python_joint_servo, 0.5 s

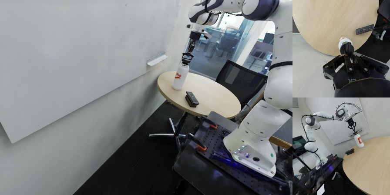R joints -18 29 -24 -88 11 114 -73, 419 544 304, 0 0 -100, -88 -47 0, 17. Camera -687 171 581, 72 43 -55, 60 -77 19
arm.servo_j([-0.321, 0.500, -0.412, -1.537, 0.199, 1.995, -1.268])
arm.gripper.move(0.017)

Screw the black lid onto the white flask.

arm.servo_j([-0.316, 0.505, -0.414, -1.547, 0.201, 2.012, -1.269])
arm.gripper.move(0.000)
